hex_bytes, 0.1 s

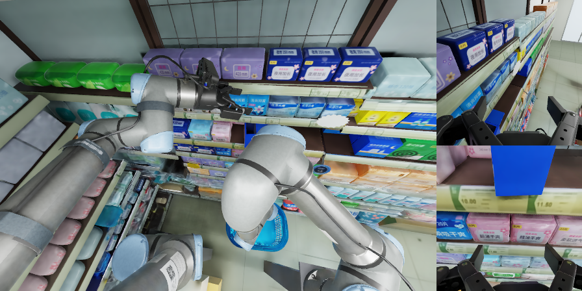R 88 824 433, 11 55 83, 99 0 -13, 87. L 54 359 401, 89 41 22, 25 0 -97, 87. Camera 765, -8 83 55, 100 10 0

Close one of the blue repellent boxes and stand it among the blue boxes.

83F80A7DC80C80D7FC013800800800800800800000
